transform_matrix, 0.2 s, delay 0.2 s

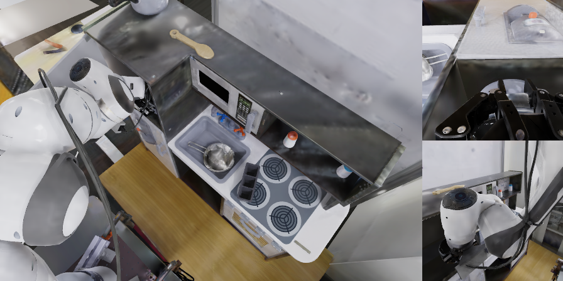R 535 293 116, 37 -3 -93, 7 100 -1, 33. Camera 272 -244 952, 34 29 -89, 65 -76 0
matrix: -0.925 0.071 0.374 0.535 0.062 0.997 -0.035 0.293 -0.376 -0.009 -0.927 0.116; gripper: 0.033

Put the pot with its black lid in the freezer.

matrix: -0.926 0.065 0.373 0.551 0.062 0.998 -0.021 0.305 -0.374 0.003 -0.928 0.108; gripper: 0.000
